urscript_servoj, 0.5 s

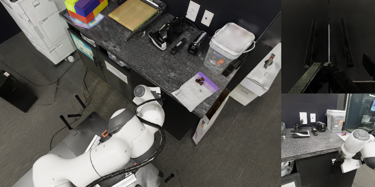R joints -20 71 29 -86 -101 161 79, 712 120 -131, 46 1 -89, -2 100 0, 51. Camera 215 -209 1060, 33 31 -89, 68 -73 0
servoj([-0.3426, 1.2362, 0.5000, -1.5064, -1.7676, 2.8038, 1.3830])
rq_move(108)

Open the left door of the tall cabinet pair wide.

servoj([-0.3279, 1.3190, 0.5006, -1.4067, -1.7370, 2.8194, 1.3010])
rq_move(109)
